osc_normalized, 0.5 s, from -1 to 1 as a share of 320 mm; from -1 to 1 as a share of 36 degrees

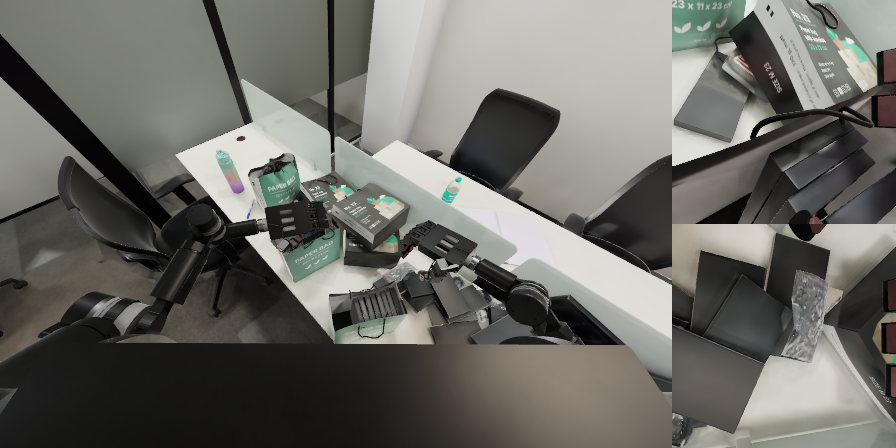R 473 -285 215, -14 85 -50, 90 -10 -42, 78, tips -31 89 163, -9 171 194, -12 196 172, -11 214 142. L 608 121 222, -31 -58 -76, -86 51 -4, 73, tips -31 -94 159, 3 -183 189, -21 -194 156, -20 -211 127. Base. Camera 113 1 947, 59 0 -80, 1 -100 0

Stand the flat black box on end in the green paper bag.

[0.000, 0.000, 0.000, 0.000, 0.000, 0.000, -0.33, 0.000, 0.000, 0.000, 0.000, 0.000, 0.000, 0.000, 0.000, 0.000, 0.000, 0.000, 0.000, -0.001, 0.002, -0.015, 0.000, 0.000, 0.000, -0.18, 0.000, 0.000, 0.000, 0.000, 0.000, 0.000, 0.000, 0.000, 0.000, 0.000, 0.000, 0.000, 0.000, 0.000, 0.000]
